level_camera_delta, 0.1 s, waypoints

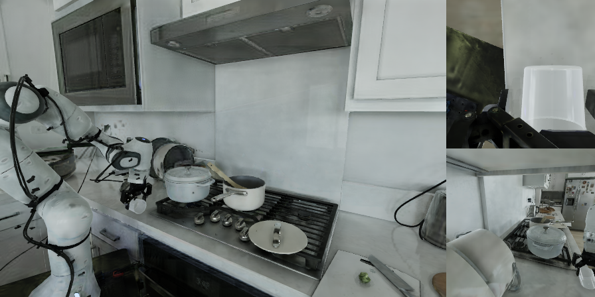R -423 449 981, -23 96 16, 59 1 81, 83. Camera 477, 0 17 99, 100 0 0

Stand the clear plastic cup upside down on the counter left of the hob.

R505500502484501476499
